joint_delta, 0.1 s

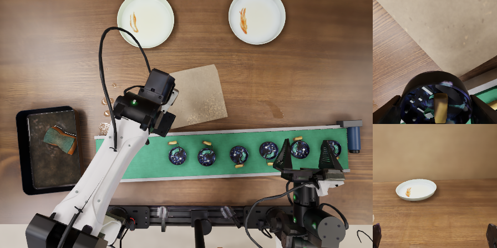R joints -8 1 0 -2 -6 1, 246 -265 185, 100 -4 -5, -4 -100 -1, 94. L joints -22 107 78 -62 0 5, 309 122 77, -2 0 -100, -44 -90 0, 56. Camera 288 32 749, 1 0 -100, 0 -100 0

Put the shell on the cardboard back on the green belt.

L475316304528499381489
